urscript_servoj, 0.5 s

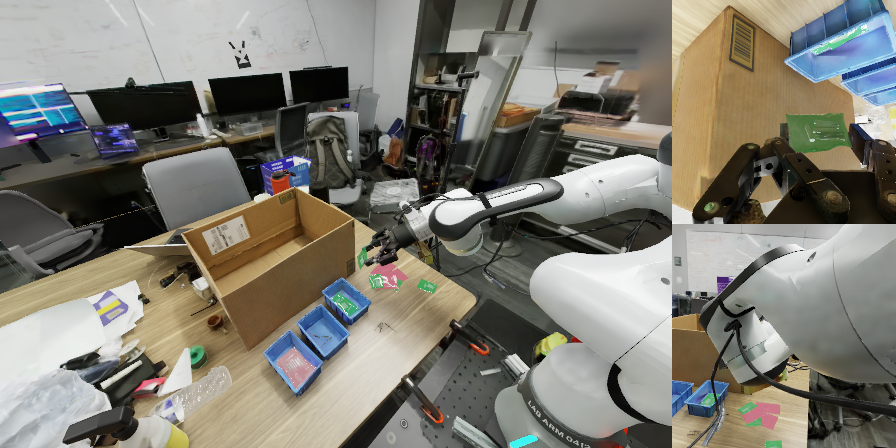R joints -103 67 68 -147 -28 170 -73, 512 -16 183, 48 66 -58, -80 60 2, 56. Camera 99 395 738, 65 -47 -59, -62 -79 -5
servoj([-1.7893, 1.1615, 1.1914, -2.5735, -0.4899, 2.9730, -1.2705])
rq_move(81)

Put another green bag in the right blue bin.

servoj([-1.6850, 0.9752, 1.2425, -2.5656, -0.1916, 2.9334, -0.8178])
rq_move(204)
